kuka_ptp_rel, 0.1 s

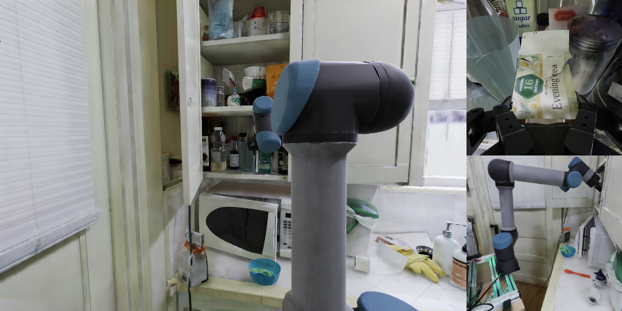R joints -208 -86 95 -148 -99 8, 637 -227 452, 58 -49 -65, -64 -77 1, 62. Camera -155 427 539, 84 -53 -10, -53 -85 0

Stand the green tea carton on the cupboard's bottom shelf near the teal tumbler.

PTP_REL {A1 0.02, A2 -0.05, A3 0.14, A4 -0.15, A5 -0.01, A6 0.01}
